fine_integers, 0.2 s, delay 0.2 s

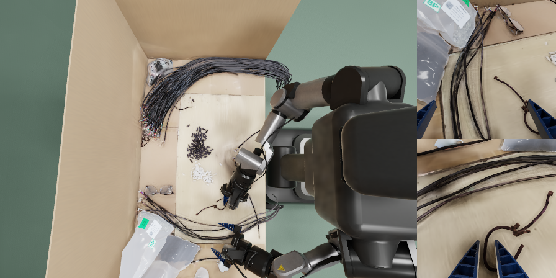R 301 187 33, 28 73 -62, 94 -35 1, 17. L 347 304 130, 79 -24 -57, -28 -96 1, 101. Camera 405 -11 1096, -1 -10 -100, -100 -2 1
30100,18682,3299,-20172,-14028,-9818,1670,34750,30426,12965,26383,-3762,13809,10100

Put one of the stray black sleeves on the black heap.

32075,13475,5277,-21050,-13287,-9830,1652,34750,30426,12965,26383,-3762,13809,10100
